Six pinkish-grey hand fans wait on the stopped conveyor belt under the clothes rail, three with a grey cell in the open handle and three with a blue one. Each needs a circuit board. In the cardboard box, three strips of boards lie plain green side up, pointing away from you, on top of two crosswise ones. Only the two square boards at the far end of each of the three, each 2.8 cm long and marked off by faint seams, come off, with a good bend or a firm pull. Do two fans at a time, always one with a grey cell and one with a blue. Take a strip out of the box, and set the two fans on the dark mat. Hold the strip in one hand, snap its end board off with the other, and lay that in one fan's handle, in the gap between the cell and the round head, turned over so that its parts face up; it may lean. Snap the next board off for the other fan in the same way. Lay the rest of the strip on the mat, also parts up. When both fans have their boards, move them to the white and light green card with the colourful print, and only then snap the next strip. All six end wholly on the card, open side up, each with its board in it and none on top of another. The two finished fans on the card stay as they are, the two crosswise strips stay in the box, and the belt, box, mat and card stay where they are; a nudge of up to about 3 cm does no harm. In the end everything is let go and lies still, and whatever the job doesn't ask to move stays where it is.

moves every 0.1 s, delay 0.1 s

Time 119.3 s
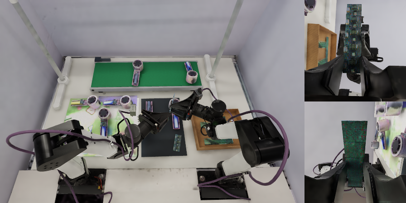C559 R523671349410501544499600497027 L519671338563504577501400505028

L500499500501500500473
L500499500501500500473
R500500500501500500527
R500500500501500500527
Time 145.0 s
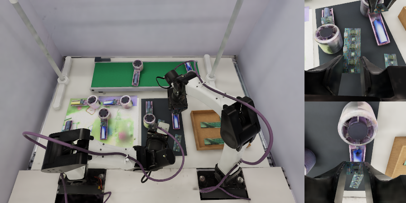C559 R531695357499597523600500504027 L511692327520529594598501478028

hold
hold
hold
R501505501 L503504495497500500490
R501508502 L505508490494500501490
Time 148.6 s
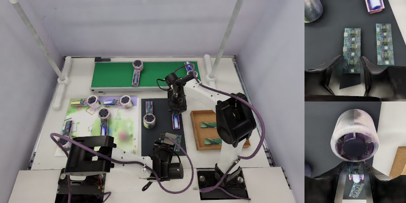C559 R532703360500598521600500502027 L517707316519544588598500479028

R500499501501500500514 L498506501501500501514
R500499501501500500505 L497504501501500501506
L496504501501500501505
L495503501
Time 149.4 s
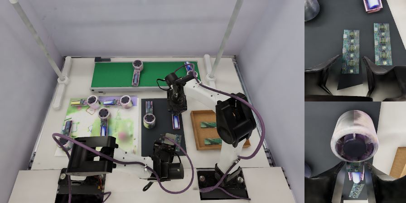C559 R532703360500598522600500502032 L518708316520543588598499479033

R500499500500500500522 L495503501500500502517
R500499500500500500517 L497501500500500502513
L498501500
L498501500
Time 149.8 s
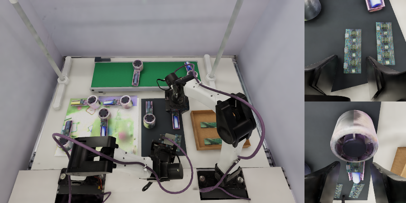C559 R532703360500598522600500502053 L517708316519543588598500479049

L498501500
L498501500
R500495499 L498497500
R500492498 L498493500
R500482497 L498481501
R500473496 L497469502
R499469499506497502500 L492461511496502501500
R498467503511495503500 L490455520492503498500
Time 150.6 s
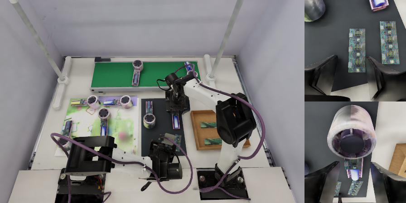C559 R533702359501598520600498502053 L515707316518544588598504478049

R498472504512494504500 L493459523490503496500
R499483504513493503500 L487467528488504498529
R499494505513491502500 L483478526486507501529
R498498507515490502500 L480482527483509503522
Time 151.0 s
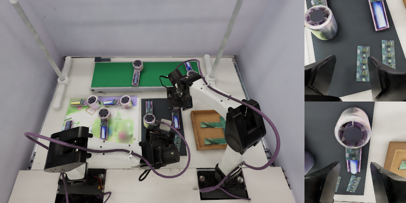C559 R534694359497595530600501506053 L511695324519550584598500478067

R495496508514491503500 L485484521486509501500
R493491512517491504525 L487485521485510499500
R491489514518490505525 L490488519485511499500
R492491512517490505519 L490489521485510498500
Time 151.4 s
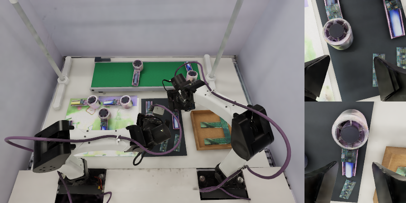C559 R535695359494592539599501514069 L504693333519563576597501475078

R491491512515491504500 L493486520488508497500
R491490513517491505500 L501485515490509495500
R491490514517490505500 L508483512493508493500
R492491512517490505500 L509484512495507492500
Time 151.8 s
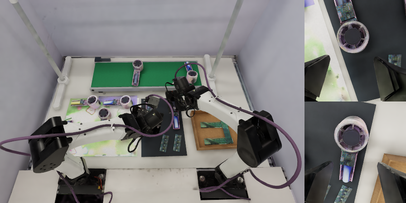C559 R535694360489587549598501521079 L497695339518574565596502471078

R491488514516491505500 L509484512496506492500
R490489513513493505500 L512483510498505492500
R490489514517491505500 L514481508500504492500
R490488514521488506500 L516481507502503492500
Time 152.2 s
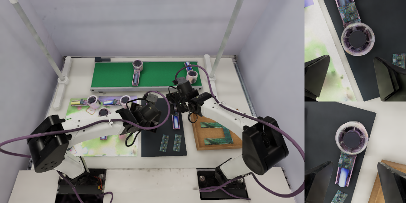C559 R535694361484581557596499528079 L495696341520578560595500468078

R492488514525485507500 L515481506502502492500
R490483518528483509500 L515481507503501492500
R487479521527484509500 L515481507503501492500
R485478521524485509500 L513482507503501493500
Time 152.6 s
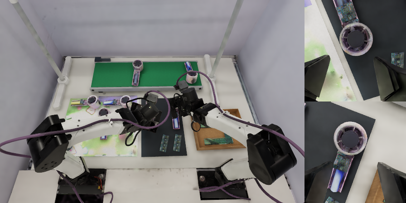C559 R537695361476570567592495538079 L496695341522578559594499467078

R483478518518488508500 L510486506502500494500
R484480514513491507500 L506490504502500495500
R486482510509494506500 L503493503502500497500
R488485507507495505500 L502496502
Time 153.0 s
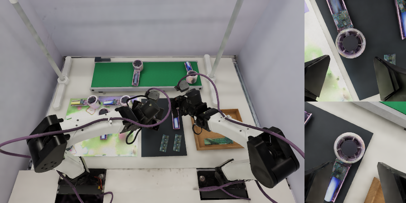C559 R536693365469560574590492544079 L499692342526576560594495466078

R489488504505496505500
R490489504505496505500
R491491503504497504500 L499502500
R494494502502498503500 L498502499
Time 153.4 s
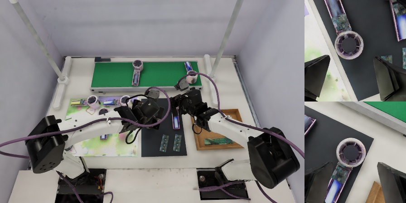C559 R535691366466557575589493545079 L499691343527575561594493466078

R496498501 L498503499
L498503499
L498503499
L498503499
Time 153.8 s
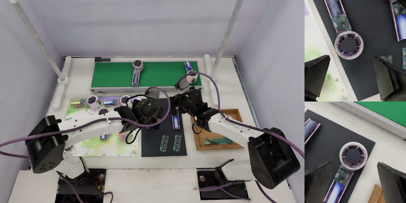C559 R533690366464555576588494547079 L499691343527575561594493466078

L498503499
L498502499
R498508505 L499510503
R494515510 L499518506
R492523514 L500526510
R492527515 L500534511
R492522515 L501534510
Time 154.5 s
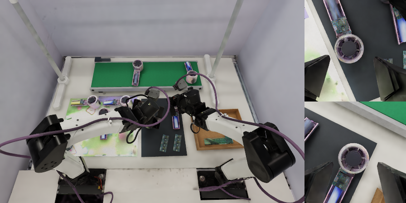C559 R532694368464556575588494547079 L500693345527574562594493466078

R493515514 L503528509
R493511513503501501500 L504522507
R495508510 L503517504
R496507508 L501517502
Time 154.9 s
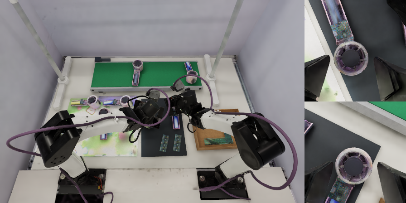C559 R531700371464556575588494547079 L500699348526574562594495467078

R496507507 L500518501
R496509506 L500519501497500501500
R497512506 L500520501497500501500
R497512506 L500520501497500501500
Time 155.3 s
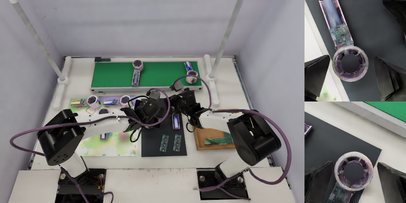C559 R530702373464555575588494547079 L501702349526574562594494467078

R497509505 L500516500
R498505504 L499514499
R498503503 L498512497497501501500
R498502503 L498512497497501501500
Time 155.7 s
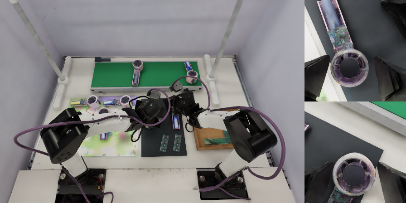C559 R530704373464555575588494547079 L501703350526573563594494467078

R499503502 L497512496497501501500
R499503502 L497512496497501501500
R499503502 L497511496497500501500
R499501501 L498507498
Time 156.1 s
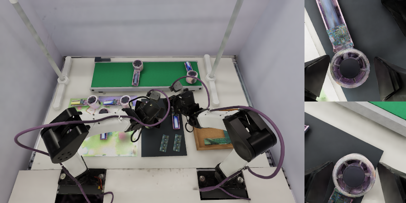C559 R529704374464555575588494547079 L501704349526574561594494467078

R499499502 L500503499
R500497503
R500497503
R500497503
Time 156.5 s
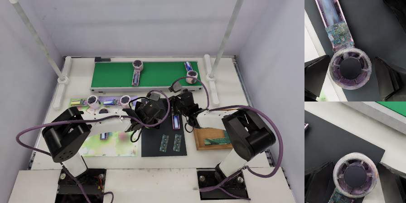C559 R529705373464556575588494547079 L501706349526575560594494467078

R500497503
R499497502
R500498501
hold
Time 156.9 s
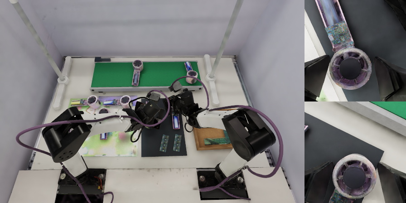C559 R529704374465555576588493546079 L501706349526575560594494467078

hold
hold
R500500500500500501473 L500500500500500500474
R500500500500500501473 L500500500500500500474
R500500500500500500480 L500500500500500500480
